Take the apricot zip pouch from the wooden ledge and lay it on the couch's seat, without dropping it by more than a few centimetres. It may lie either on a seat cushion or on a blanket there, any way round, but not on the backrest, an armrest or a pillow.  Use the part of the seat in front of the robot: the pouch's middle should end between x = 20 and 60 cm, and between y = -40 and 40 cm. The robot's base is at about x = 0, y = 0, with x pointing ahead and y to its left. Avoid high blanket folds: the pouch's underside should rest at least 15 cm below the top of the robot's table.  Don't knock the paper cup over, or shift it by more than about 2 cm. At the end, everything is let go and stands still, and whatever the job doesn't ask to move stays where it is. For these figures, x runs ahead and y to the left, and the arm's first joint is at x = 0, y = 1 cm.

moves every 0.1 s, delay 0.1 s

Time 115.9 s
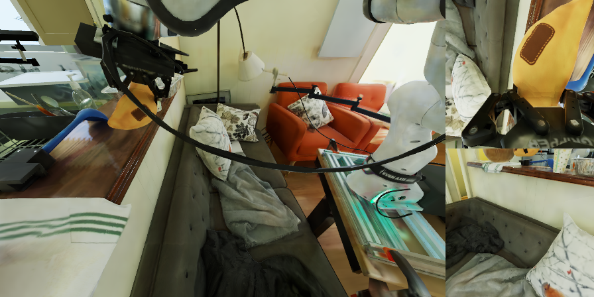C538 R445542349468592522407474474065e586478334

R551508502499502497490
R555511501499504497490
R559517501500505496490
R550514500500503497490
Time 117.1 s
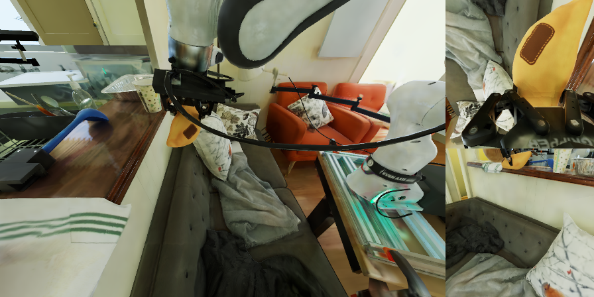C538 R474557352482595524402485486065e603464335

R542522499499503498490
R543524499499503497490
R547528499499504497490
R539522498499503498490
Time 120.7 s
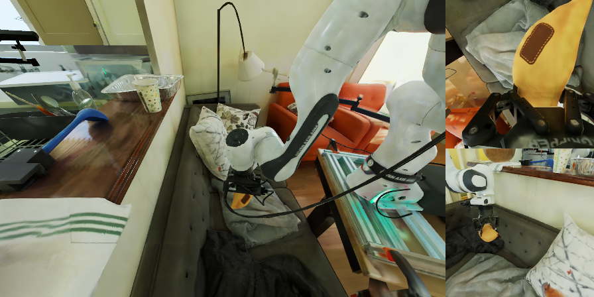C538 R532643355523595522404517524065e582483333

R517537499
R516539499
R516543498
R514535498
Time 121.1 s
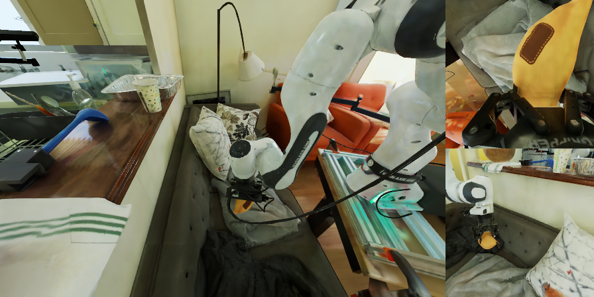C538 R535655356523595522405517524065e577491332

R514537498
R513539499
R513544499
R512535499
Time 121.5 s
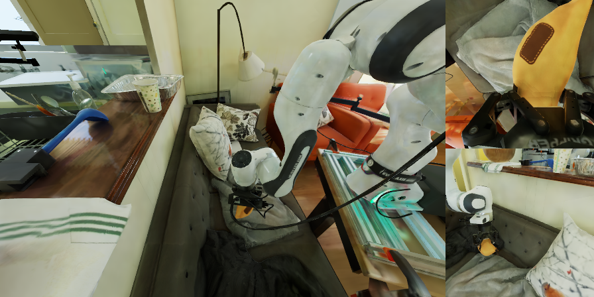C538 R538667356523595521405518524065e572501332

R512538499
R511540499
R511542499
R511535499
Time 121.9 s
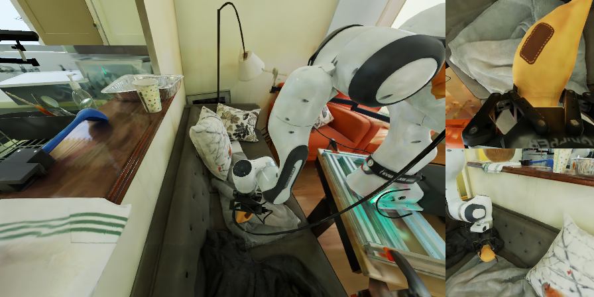C538 R540677356523595521405518524065e569510331

R510533499
R509528499
R507524499
R507521499
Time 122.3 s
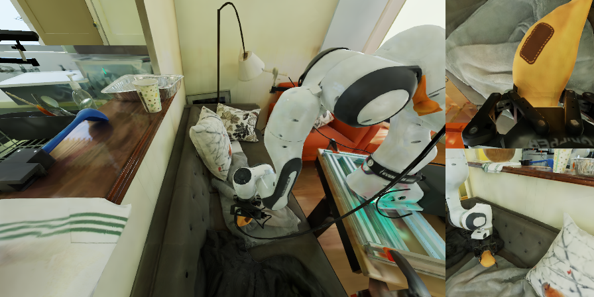C538 R541687356523595521405518524065e566519331

R508517498
R508514498
R509511498
R509510498
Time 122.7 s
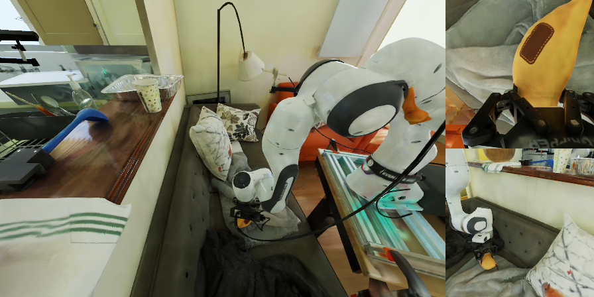C538 R541693356523595521404518524065e566524331

R509509497
R509509497
R509506497
R509504497
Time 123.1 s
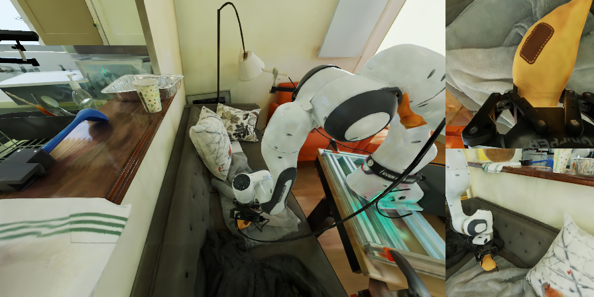C538 R541696356523595522404517524065e565527331

R509502497
R509501497
R510501497
R510501497
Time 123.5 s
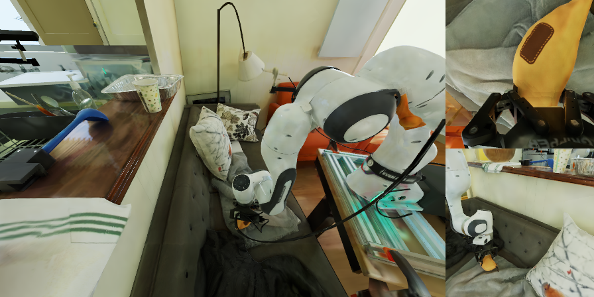C538 R541696356523595522404517524065e565528331

R510500497
R510500497
R509500498
R509499498
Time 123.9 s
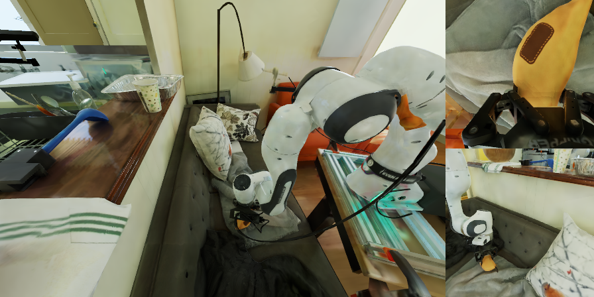C538 R541697356522595521405516526065e565528330

R508499499
R507499500
R506499500
R505499500
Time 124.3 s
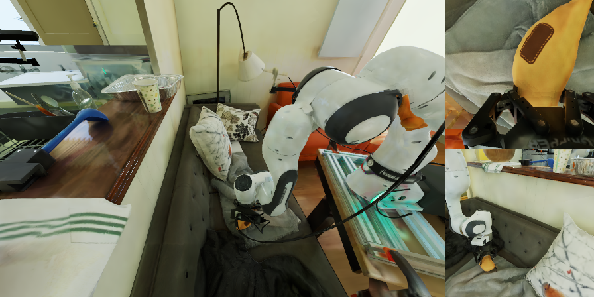C538 R542697356522595521405516526065e565528330

R504499501
R503499501
hold
hold
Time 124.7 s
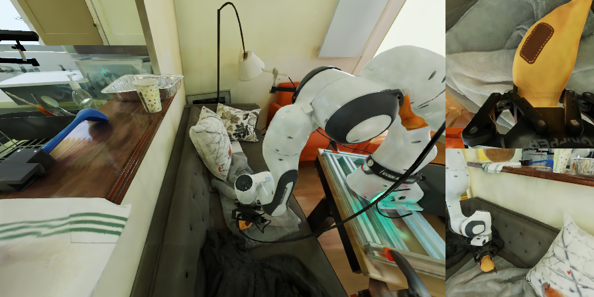C538 R543696356523595521405517525065e565528330

hold
hold
hold
R499499500500500499524
R499499500500500499524
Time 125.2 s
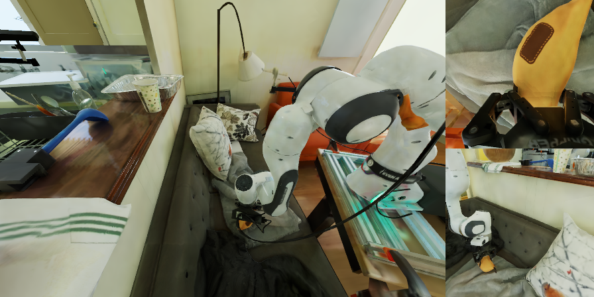C538 R544696356523595521405517525064e565528330

R499499500500500499524
R495499500500500500517
R492499499500500501507
R491499499
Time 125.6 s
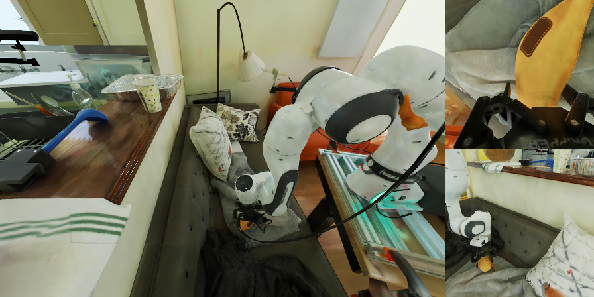C538 R546697356525595521405519525088e565528330

R492499499
R493499499
R496500499
hold
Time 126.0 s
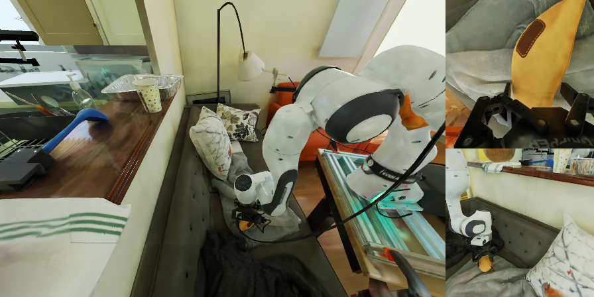C538 R544696356524595521405518525088e565527330

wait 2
R496477495
R490454490
R488430488
R490414487
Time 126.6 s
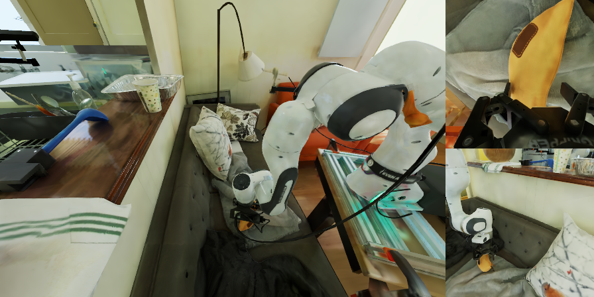C538 R541692355523595521405518525088e566523330

R499430490
R507453494
R512477499
R513493502
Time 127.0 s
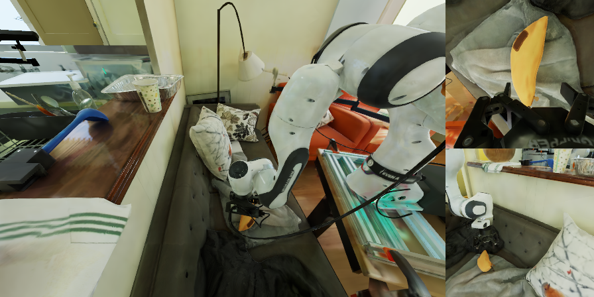C538 R536673351523595520405518526088e569508328

R510499503
R504499502
R498499501
R495499500
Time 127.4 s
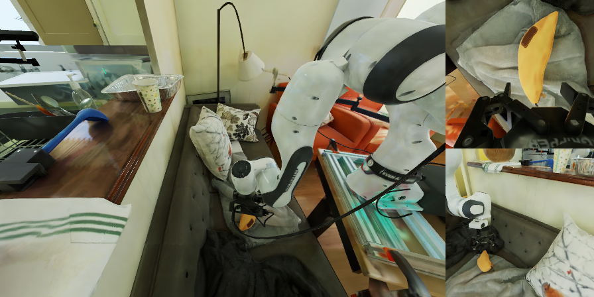C538 R540673352526594521405520526088e570506328

R495499500
R496499500
R498500500
hold
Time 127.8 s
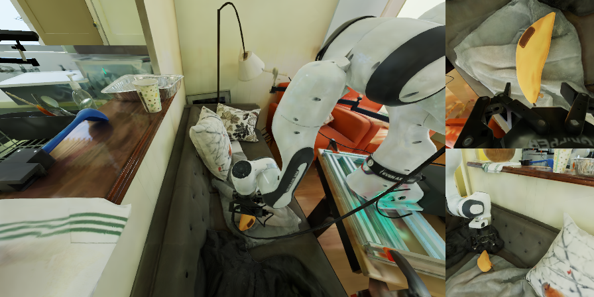C538 R539672352524595521405518525088e570506327

hold
hold
hold
hold
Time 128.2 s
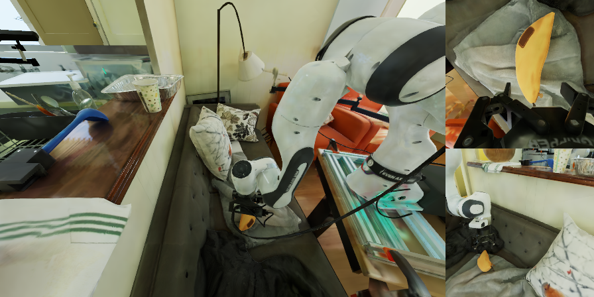C538 R539672352524595521405518525088e570506327

hold
hold
hold
hold
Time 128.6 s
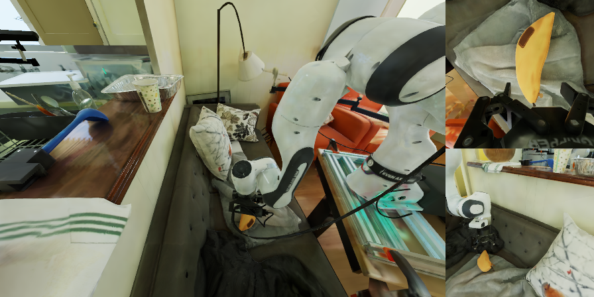C538 R539672352524595521405518525088e570506327

hold
hold
hold
hold
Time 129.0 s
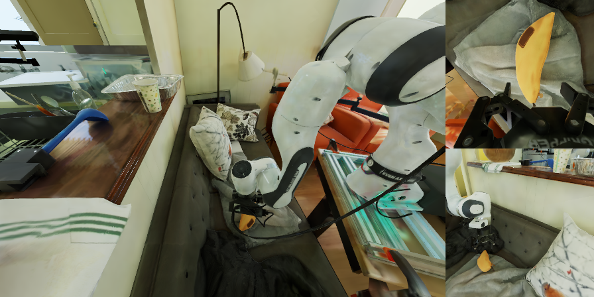C538 R539672352524595521405518525088e570506327

done
